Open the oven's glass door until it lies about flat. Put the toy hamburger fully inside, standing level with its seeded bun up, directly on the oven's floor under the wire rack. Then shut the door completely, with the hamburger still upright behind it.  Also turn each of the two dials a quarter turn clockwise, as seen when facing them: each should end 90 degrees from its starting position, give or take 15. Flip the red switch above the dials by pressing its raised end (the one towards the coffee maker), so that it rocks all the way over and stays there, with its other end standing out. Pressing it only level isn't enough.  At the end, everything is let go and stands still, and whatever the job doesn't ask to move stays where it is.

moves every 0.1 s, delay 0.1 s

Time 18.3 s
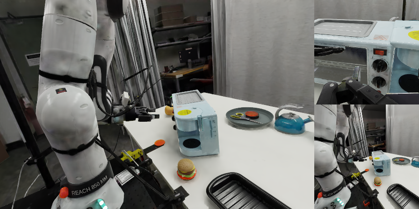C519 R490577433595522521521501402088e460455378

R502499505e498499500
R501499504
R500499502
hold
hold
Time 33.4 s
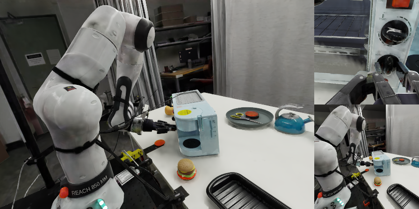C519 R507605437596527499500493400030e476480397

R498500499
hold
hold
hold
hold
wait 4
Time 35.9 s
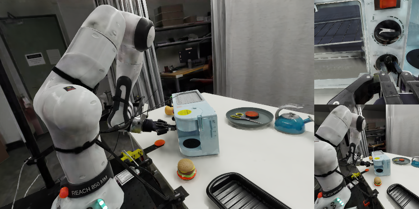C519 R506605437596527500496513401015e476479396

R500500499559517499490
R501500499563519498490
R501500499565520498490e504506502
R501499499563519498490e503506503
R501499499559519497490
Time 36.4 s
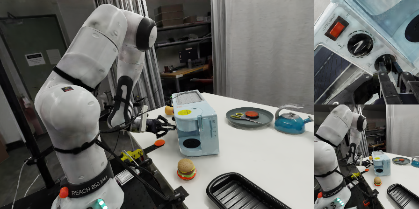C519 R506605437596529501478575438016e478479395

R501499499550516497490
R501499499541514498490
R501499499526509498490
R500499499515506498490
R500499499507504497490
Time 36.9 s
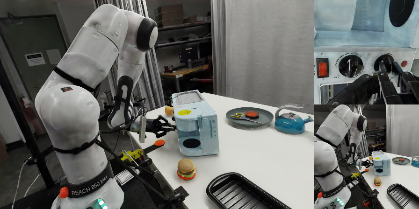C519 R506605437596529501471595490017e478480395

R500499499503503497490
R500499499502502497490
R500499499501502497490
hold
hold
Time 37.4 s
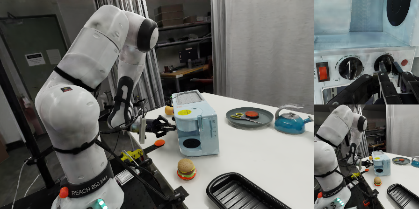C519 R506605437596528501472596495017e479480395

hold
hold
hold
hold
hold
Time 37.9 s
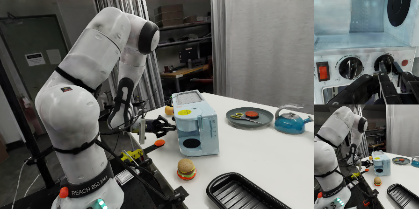C519 R506605437596526500474596495016e480482396

R500499499499500500514
R500499499499500500514
R500499499499500500514
R500501499500500501506
R499502500
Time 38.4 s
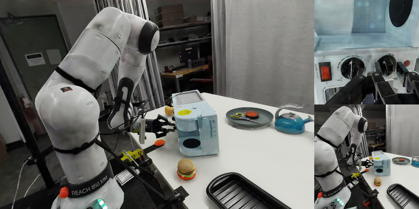C519 R507604437597525500475597495030e479482396

R499502500
R499502500
R499502500
R499502501
R499502501
hold
R494497500
R488493500
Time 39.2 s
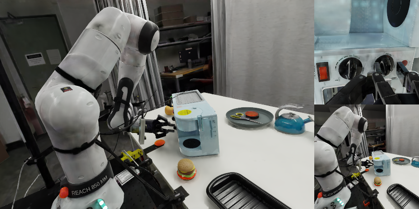C519 R506605437596527499473596495030e479481395

R484477501
R483461502
R488452506502498502500
R495448509503496505500
R504455514505494511512
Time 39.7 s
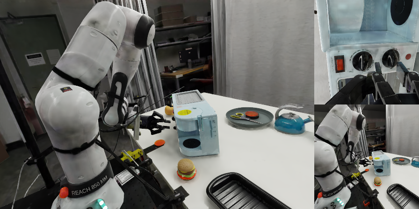C519 R500597438596529500471596497030e476475392

R511462517507492516512
R514468519508491518517
R515469520509490519509
R514470522510489518515e458456447
R513470523510489517508
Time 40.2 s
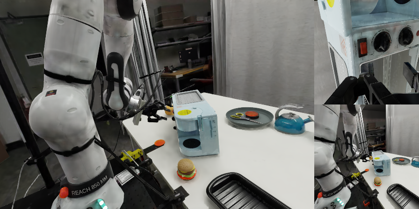C519 R502587446585551511448585504051e469457373

R513469524510488516515
R512469525510488516508
R513470525511489516514
R514470527511489517507
R515471529511489517513
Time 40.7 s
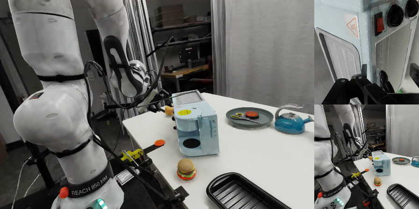C519 R504579455566569528426567508071e457447361

R516473530511489517507
R519477531510490516513
R520482531509491515507
R523492532507493511505
R523501531504495508500
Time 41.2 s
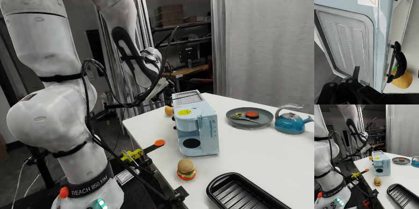C519 R507569464547577544413549507089e457447357

R521508529503497506500
R519511526501497505500
R518512522501498503500
R517512519
R516511516
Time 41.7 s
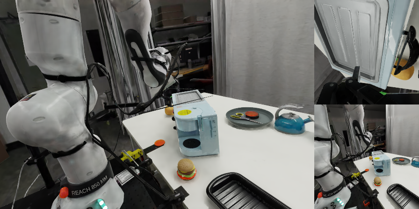C519 R512569471540578548410543505089e468450357

R516511515
R517510514
R518510514
R517510512
R515509509
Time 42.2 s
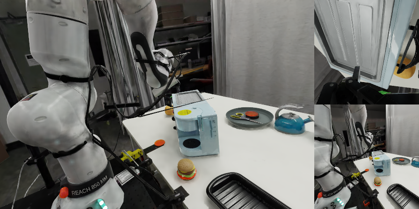C519 R514570475538578549409542505089e473453358

R514509507
R513508505
R513507505
R512507504498501498500
R510506504
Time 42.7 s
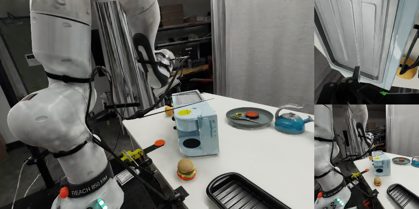C519 R515571476539578549409542505089e475454358

R506505503
R503503502
hold
hold
R500498500
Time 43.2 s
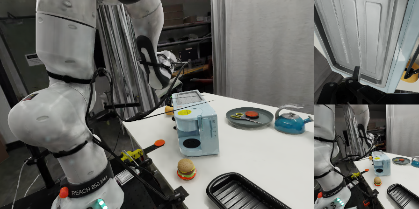C519 R517573477539578548410542505089e479456359

R500498499
R500498499
R500498498
R500498498
R500498498
R500498498
R500498498
R500498498
R500498498
R499499498
R499500498
R499501498
R498501498
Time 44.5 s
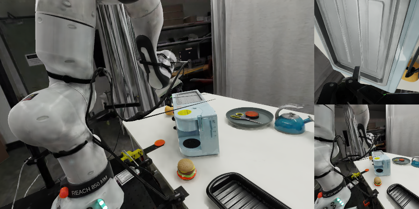C519 R518572478540578548410543505089e478456359

R498501498
R499501499
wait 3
R502504500
R503509499
R504512499
R504514500
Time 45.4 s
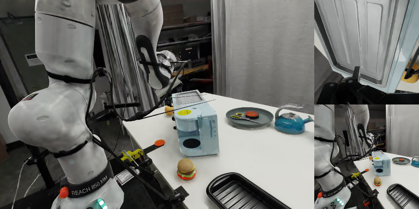C519 R518573477540578548410543505089e478456359

R500513503501500499500
R497512504502499498500
R491511506502498496500
R486509506503498495500
R482508506503498493500
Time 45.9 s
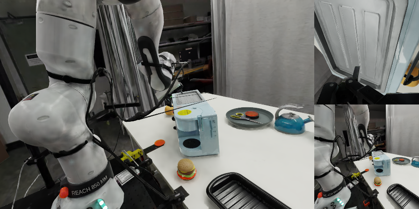C519 R517575476542577548411545505089e479456360

R479508505504498492500
R474509504504497490500
R472509503504497489500
R471510503504496488500
R472510503504496487500
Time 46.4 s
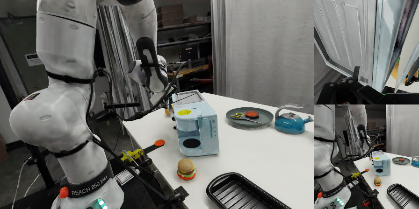C519 R510577477548570552416554505089e477456361

R472512503505496488500
R473514503505496489500
R473520504506495491500
R472525506506494493500
R471533507507494495500
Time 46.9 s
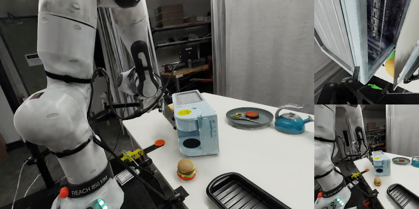C519 R500581477556560557425566504089e475456365

R471538508507493497500
R473544508506494498500
R476547508505495499500
R481549508504497500500
R484551508503498500500
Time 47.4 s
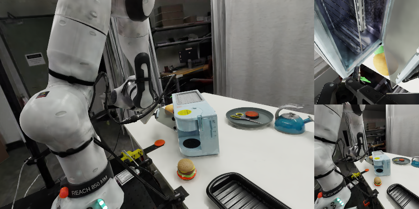C519 R490591478556552564430571504089e480462372

R489551508e526543532
R493549508502499500500e521541531
R497539508
R500533508
R502528508501500500500
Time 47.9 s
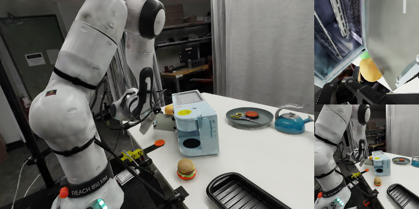C519 R486605478556551565431572503089e486472380

R503522508
R500519507
R497517505502499499500e500514514
R497514505e498511514
R494512504
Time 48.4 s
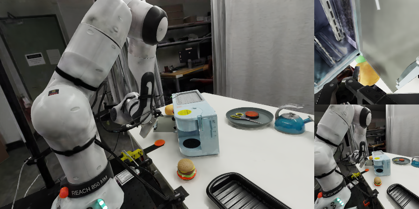C519 R485610478557551565431572503089e487476384

R492509502
R489507501
R487505500
R486505500e492501509
R487505501e493501508
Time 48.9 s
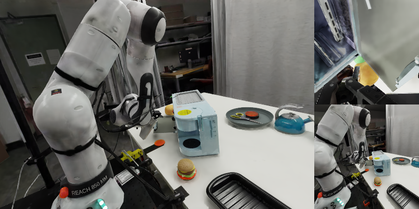C519 R485611477557550565432573503089e486476386

R490504502
R492502503
R494501502
R495501502
R495501502
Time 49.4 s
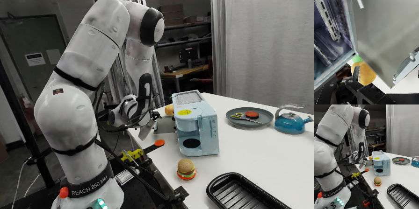C519 R483612477556550566432573503089e484476387

R496501502
R498500502
hold
hold
hold
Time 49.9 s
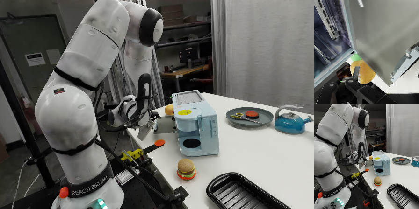C519 R482612477556549566431573504089e483476387

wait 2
R500487495500497496500
R500473490500495493500
R500467476495495490500
R500464464490495488500
R500469463488497489500
R501474458482500491500
R501478455477502492500
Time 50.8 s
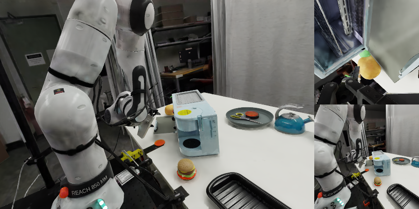C519 R483604471558546567439579499089e478468383

R501481454473504494500e458461471
R500482455472504495500
R499483455471505498500
R498485456471505499500
R497488455471505502500
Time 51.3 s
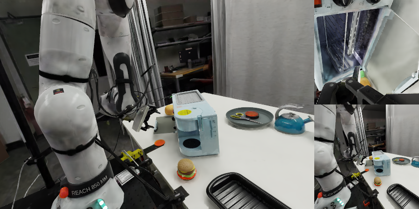C519 R485598454567560544444580476089e464455374

R497490454472504504500
R498494452472504507500
R498496450472503508500
R498498449473503510500
R498500449473502512500
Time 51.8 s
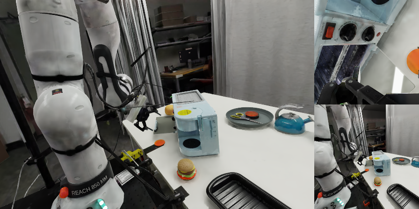C519 R485595438567573515438565457089e454449367

R497500449474501514500
R497501449475500515500
R497501449476499516500
R497501449477498517500
R497501464484497514500
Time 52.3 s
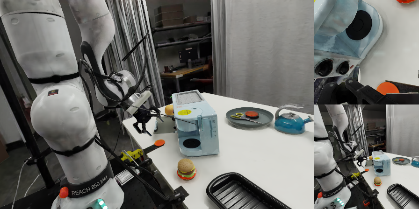C519 R486596420556582488428542444089e447446361

R498501465486497515500
R499502461486497518500
R499502469489497515500
R500502466490497518500
R499503462489497520500
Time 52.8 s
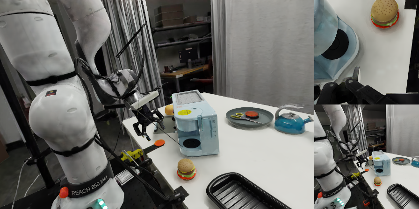C519 R486596405542586470423516438089e442444357

R498503470492497517500
R499503467493497519500
R499502463493498522500
R499502457494499526500
R500502453496500528500
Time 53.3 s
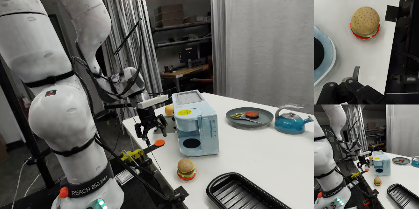C519 R486597391521589460423490437089e440444354

R501502455500502529500
R500502457503503529500
R501502463507505528500
R502502468510506527500
R504502474513508525500
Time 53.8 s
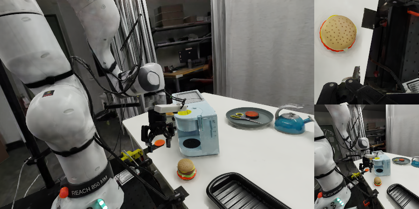C519 R487598376489592461426466441089e442443350

R505503479515509524500
R508504484518509522500
R510505488520509521500
R512507491522509519500
R513508493523509518500
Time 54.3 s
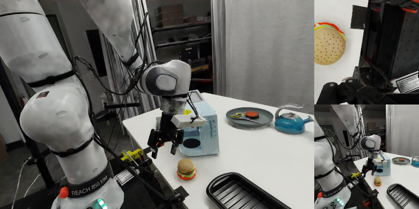C519 R489598367466592480428460443089e447443347

R515509495525508516500
R517509497526508514500
R520510498528507512500
R522510499529507510500
R525511500530506507500
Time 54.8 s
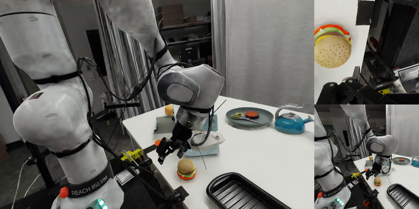C519 R494599364451587510426466442089e457445344

R527512501530505505500
R532514502530504502500
R536515502530504500500
R529513503523503500500
R528513502518502500500
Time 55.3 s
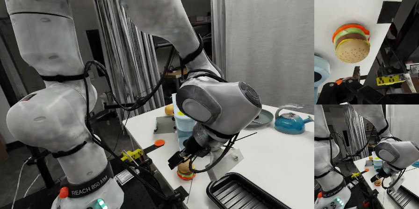C519 R502601363451577541423483439089e470449341

R526512503514502499500
R525511505513502499500
R523509505512502499500
R519509504510501499500
R517508503509501500500
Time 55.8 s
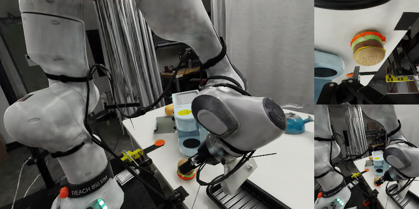C519 R511604363454571553420493440089e480454338

R515508504509501500500e520514482
R514507504509501500500e518514479
R513507504509501500500
R512507502508501499500
R508506503507500500500
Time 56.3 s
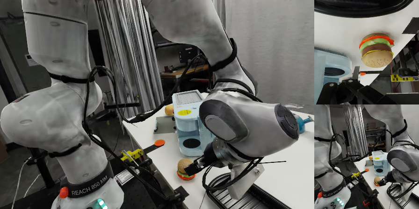C519 R515605363456570557419496442089e483456335

R506505505506499500500
R504504506506499500500
R503504506506499500500
R503503505506499500500
R503503505506499500500
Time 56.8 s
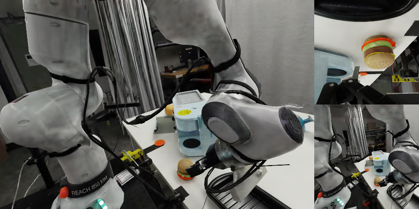C519 R517606363456569558418497442089e485457333

R503504504505500500500
R502503503504500500500
R502502502
R501500502
R501499502
